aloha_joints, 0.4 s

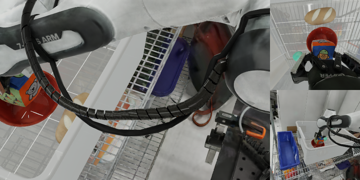R joints 2 63 -4 -58 4 126 -1, 799 4 105, 7 0 -100, 1 100 0, 73. Camera 344 366 813, 24 -52 -82, -91 -42 0
[0.043, 1.098, -0.064, -1.010, 0.073, 2.193, -0.019, 0.82]

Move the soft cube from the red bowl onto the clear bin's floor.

[-0.039, 0.898, -0.074, -1.244, 0.076, 2.190, -0.122, 0.37]
